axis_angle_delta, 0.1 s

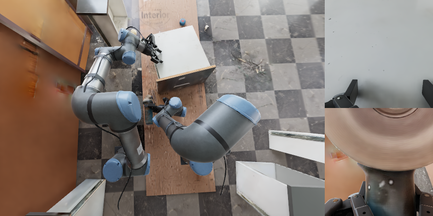R 377 79 115, 20 91 -36, -33 -29 -90, 57. L 752 -62 221, -5 -77 -64, -99 -5 13, 88. Camera 267 -24 975, 11 -3 -99, -5 -100 2

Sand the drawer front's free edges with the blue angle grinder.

right position: 1.5 0.4 -0.1; rotation: 0.97 -0.04 0.25 3.8; gripper: 1.6
left position: -0.2 0.0 -0.4; rotation: 0.42 0.87 -0.26 0.4; gripper: 8.7
